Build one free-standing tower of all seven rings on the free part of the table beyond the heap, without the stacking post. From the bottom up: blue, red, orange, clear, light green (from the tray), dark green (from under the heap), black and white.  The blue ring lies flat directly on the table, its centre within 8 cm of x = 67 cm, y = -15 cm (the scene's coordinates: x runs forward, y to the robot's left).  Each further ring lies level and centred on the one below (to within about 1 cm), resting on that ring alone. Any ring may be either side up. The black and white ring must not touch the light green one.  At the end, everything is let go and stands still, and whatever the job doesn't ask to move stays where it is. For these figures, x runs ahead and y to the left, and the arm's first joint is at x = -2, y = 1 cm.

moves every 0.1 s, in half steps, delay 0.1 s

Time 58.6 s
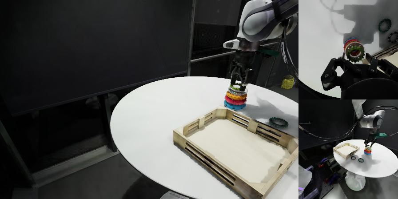C528 R601587426499600499504499400080e646474325

R502496500
R502496500
R502496498
R502474498
R502450498
R519436474
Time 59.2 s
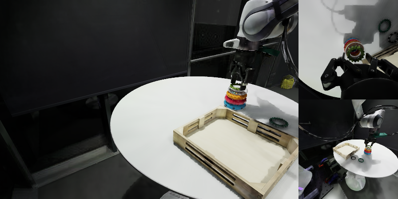C528 R601586427499600500504500400080e646473324

R536430448
R563464408
R583498375494502499500
R591530355495500503500
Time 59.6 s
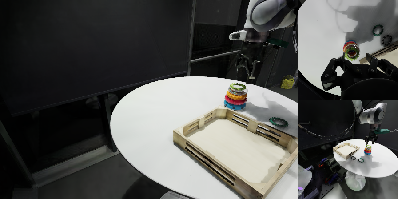C528 R607578422501600502503502400080e649466319

R593548346495498505500
R588564350497498505500
R584574359497498505500
R561594388
